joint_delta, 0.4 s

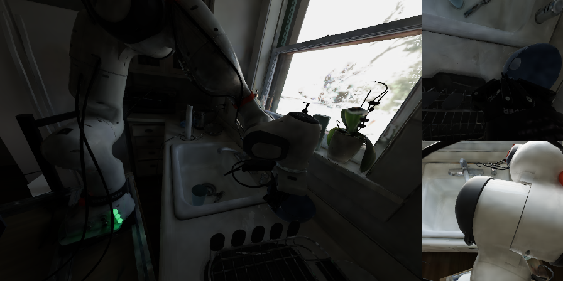R joints -23 17 -16 -122 17 145 49, 480 -371 102, 16 -2 -99, 98 -15 16, 4. Camera 61 -490 498, 56 72 -42, 82 -57 11

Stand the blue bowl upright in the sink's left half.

R510475506470501515498497
